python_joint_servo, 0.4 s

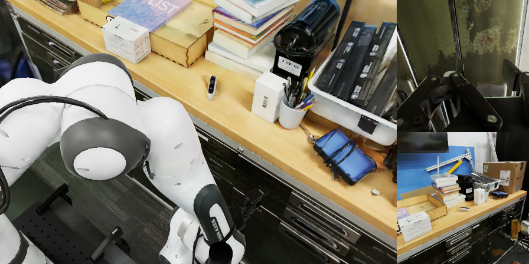R joints -34 45 -5 -125 145 108 -77, 567 -306 222, 97 -8 -23, 22 -11 97, 49. Camera 37 -542 1157, 48 43 -76, 66 -75 0
arm.servo_j([-0.601, 0.794, -0.091, -2.179, 2.537, 1.888, -1.346])
arm.gripper.move(0.049)

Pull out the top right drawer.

arm.servo_j([-0.701, 0.940, -0.133, -1.961, 2.500, 1.706, -1.348])
arm.gripper.move(0.050)
